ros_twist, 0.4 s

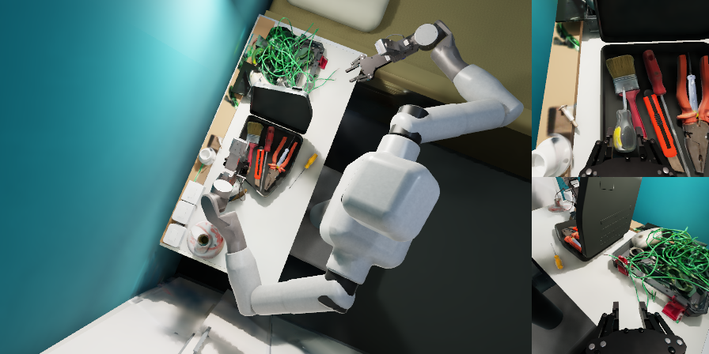R 184 -434 137, 61 61 -50, 71 -71 0, 30. L 412 -14 58, 3 -60 -80, -100 -5 0, 33. Camera 233 152 1397, 5 -11 -99, -90 -43 0

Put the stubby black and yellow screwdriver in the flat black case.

right_twist: {linear: {x: 0.000, y: 0.000, z: 0.000}, angular: {x: 0.00, y: 0.00, z: 0.00}}
right_gripper: {position: 0.030}
left_twist: {linear: {x: -0.003, y: -0.002, z: -0.036}, angular: {x: 0.00, y: 0.01, z: 0.00}}
left_gripper: {position: 0.000}
